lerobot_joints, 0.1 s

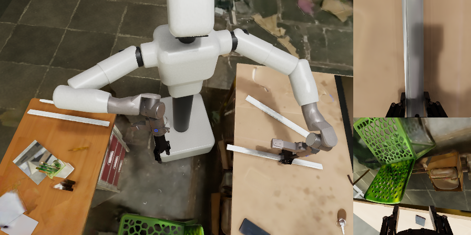R joints -77 118 71 -136 -60 -55 61, 380 -186 186, 57 1 -82, -60 69 -41, 54. L joints -75 51 93 -49 -4 -30 -74, 481 419 29, -5 -17 -98, -91 42 -3, 31. Camera 616 -180 1151, -39 9 -92, 22 98 0
{"right_j1.pos": -76.9, "right_j2.pos": 117.6, "right_j3.pos": 70.9, "right_j4.pos": -135.8, "right_j5.pos": -59.6, "right_j6.pos": -55.0, "right_j7.pos": 60.9, "right_grip.pos": 76, "left_j1.pos": -75.2, "left_j2.pos": 51.5, "left_j3.pos": 93.1, "left_j4.pos": -49.1, "left_j5.pos": -4.0, "left_j6.pos": -30.0, "left_j7.pos": -73.6, "left_grip.pos": 45}

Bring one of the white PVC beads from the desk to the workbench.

{"right_j1.pos": -76.9, "right_j2.pos": 117.6, "right_j3.pos": 70.9, "right_j4.pos": -135.8, "right_j5.pos": -59.6, "right_j6.pos": -55.0, "right_j7.pos": 60.9, "right_grip.pos": 77, "left_j1.pos": -75.6, "left_j2.pos": 57.3, "left_j3.pos": 96.4, "left_j4.pos": -45.9, "left_j5.pos": -6.8, "left_j6.pos": -35.6, "left_j7.pos": -73.4, "left_grip.pos": 0}
